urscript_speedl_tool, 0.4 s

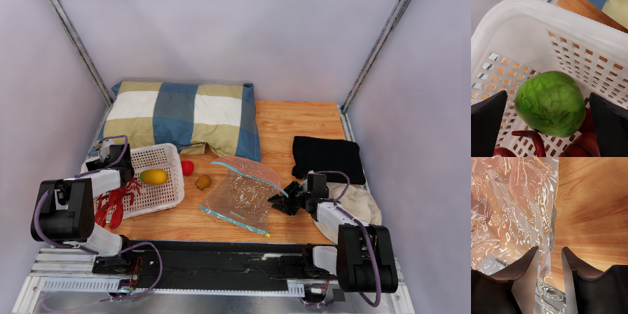R 163 877 368, -52 71 48, 55 71 -44, 26. L -471 858 458, -73 54 42, 65 33 69, 87. Camera 919, 2 84 54, 100 -2 0

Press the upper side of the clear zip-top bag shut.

speedl(in_tool([-0.002, 0.001, -0.069, 0.00, 0.00, 0.00]), a=5) # right
rq_move(183) # right
speedl(in_tool([-0.001, -0.001, 0.000, 0.00, -0.01, 0.01]), a=5) # left
rq_move(13) # left
